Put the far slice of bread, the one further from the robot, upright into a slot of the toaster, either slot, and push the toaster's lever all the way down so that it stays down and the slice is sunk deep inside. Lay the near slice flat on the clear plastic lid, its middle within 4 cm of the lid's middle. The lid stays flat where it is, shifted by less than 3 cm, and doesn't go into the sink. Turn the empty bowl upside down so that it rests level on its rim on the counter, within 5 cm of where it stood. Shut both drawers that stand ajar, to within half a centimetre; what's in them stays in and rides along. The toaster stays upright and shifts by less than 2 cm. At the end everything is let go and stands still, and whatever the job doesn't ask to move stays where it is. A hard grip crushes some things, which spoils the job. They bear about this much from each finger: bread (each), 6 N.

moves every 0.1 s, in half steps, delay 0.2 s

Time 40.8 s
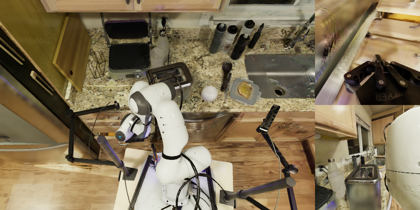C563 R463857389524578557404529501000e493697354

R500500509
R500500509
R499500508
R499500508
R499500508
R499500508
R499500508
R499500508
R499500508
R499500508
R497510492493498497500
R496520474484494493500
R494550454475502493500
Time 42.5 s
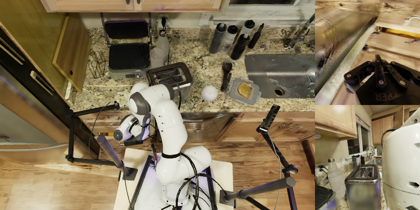C563 R462870379529587541405532498000e491708358

R489602484493516501500
R489606500497510503500
R488610497497504503500
R477608498502492501500
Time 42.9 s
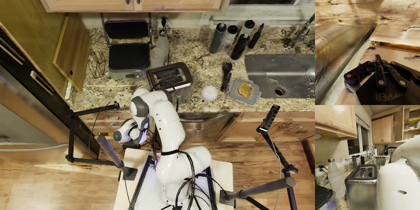C563 R461891375532589532405531507000e490727360

R469606502507484499500
R482594496513470495500
R499586493515462491500
R501568494511456496500e458558451
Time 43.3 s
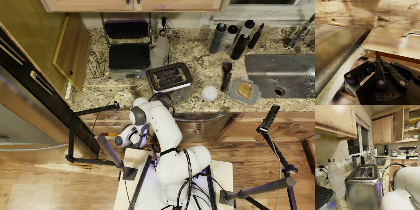C563 R458912376529587539406533496000e485747355

R490556498504454502500e469544460
R489542500499452506500
R500540496496452505500
R511538490497464501500
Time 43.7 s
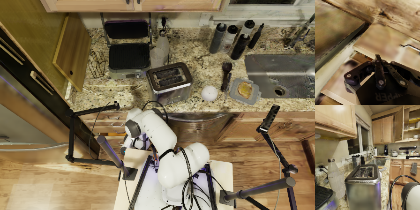C563 R457924375514585551413535466000e480758348

R511530490498474499500
R504516486498488499500
R501506492
R497500497
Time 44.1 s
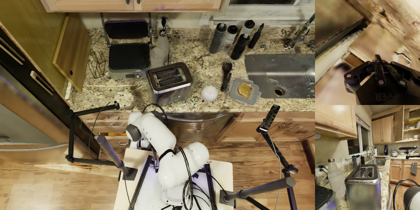C563 R459930374504586551422535448000e480762346

R501500494
R501502494
R500500496
hold
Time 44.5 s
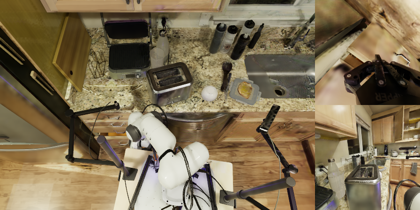C563 R459930374504586551422534448000e480763346

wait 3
R507500518503496499500
R514500537505492498500
R520500548507492499500
R523504543504492500500
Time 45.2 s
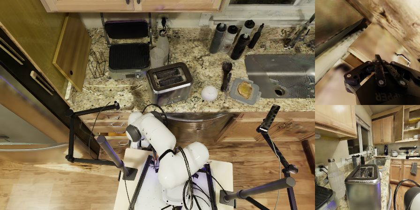C563 R460929377504585553423536447000e480763346

R527502543506494501500
R532500547506496501500
R530498541505498498500
R526500531504498500500
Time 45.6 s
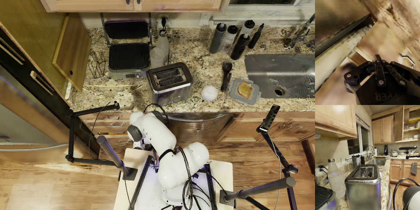C563 R465929384502583555426538445000e482764347

R521502522503496499500
R521502518
R511502514
R504500511
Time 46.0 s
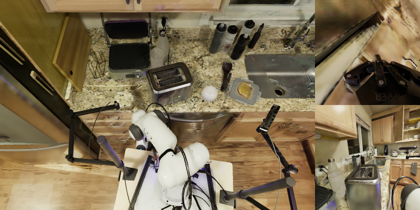C563 R470929389502582557428540444000e484764348

R502500510
R502500510
R502500510
R502500510
R502500510
R502500510
R502500510
R502500510
R502500510
R502500510
R502500510
R488500497
R476500485501502503500
R460500467498504504540
R459502454495506502540
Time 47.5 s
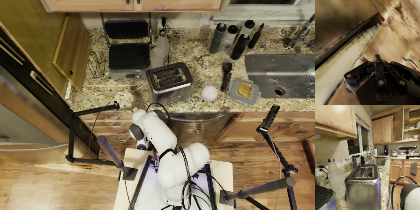C563 R468929388501582557427540445000e483764348

R467500451493508501540
R472498449493510501540
R482498453493508501540
R486498461494506499540
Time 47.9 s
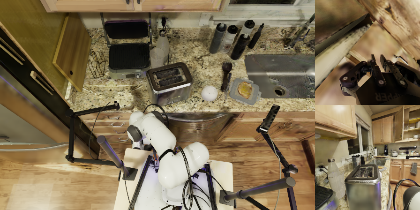C563 R461930379503585553423535447031e481764346

R495500481496504498540
R501498494498500499540
R501500498500500500530
R501500498500500500521
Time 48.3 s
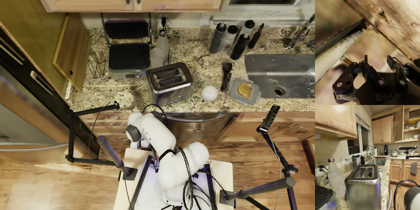C563 R459930374504586551421534448067e480763346

R499500497500500500512
hold
hold
hold
